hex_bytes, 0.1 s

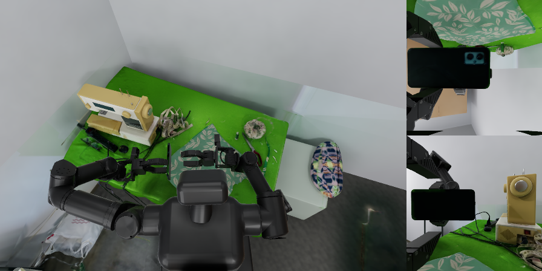R -147 1102 488, -100 2 -1, 2 100 2, 105. L -194 1104 453, 100 3 3, 3 -100 0, 85. Camera 1275, -2 87 49, 100 2 0

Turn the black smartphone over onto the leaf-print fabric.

7FA80581B8097F48170537FA8108237CD7E880858E
